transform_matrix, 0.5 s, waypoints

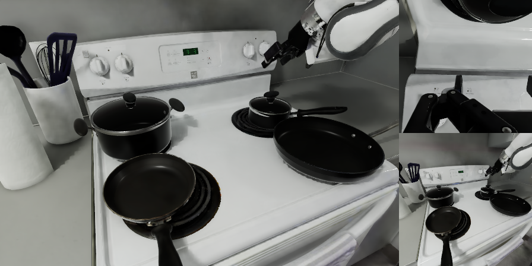R 724 17 199, 67 2 -74, 0 100 2, 81. Camera 195 597 404, 73 -41 -54, -49 -87 -1
matrix: -0.745 0.004 0.667 0.724 0.018 1.000 0.015 0.017 -0.667 0.024 -0.745 0.199; gripper: 0.081

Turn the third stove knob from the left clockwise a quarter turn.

matrix: -0.497 -0.035 0.867 0.813 0.038 0.997 0.062 -0.010 -0.867 0.064 -0.494 0.237
